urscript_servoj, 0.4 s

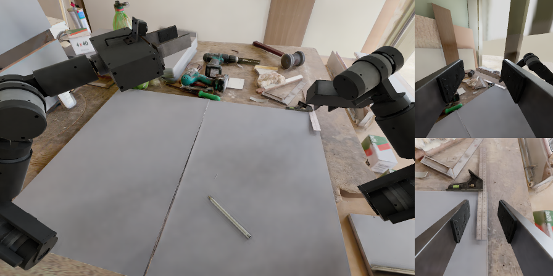R joints 158 -78 53 75 18 -103 -138, 665 -443 99, 55 -21 -81, -29 -96 5, 38. L joints -132 -93 127 -110 -36 46 0, 597 24 366, 49 -87 8, -87 -50 0, 50. Torso joints 499. Base. Head -5 45. Camera 152 -6 526, 68 -5 -73, -7 -100 -1
servoj([2.7657, -1.3635, 0.9268, 1.3015, 0.3160, -1.7983, -2.4162]) # right
rq_move(141) # right
servoj([-2.2966, -1.6199, 2.2221, -1.9237, -0.6233, 0.8028, -0.0078]) # left
rq_move(107) # left
set_torso([0.499])
set_base([0.000, 0.000, 0.0000])
set_head([-0.0889, 0.7860])

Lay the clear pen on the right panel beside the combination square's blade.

servoj([2.7684, -1.3758, 0.9418, 1.3098, 0.3024, -1.8183, -2.4271]) # right
rq_move(142) # right
rq_move(108) # left
set_base([0.000, 0.000, 0.0004])
set_head([-0.0875, 0.7837])
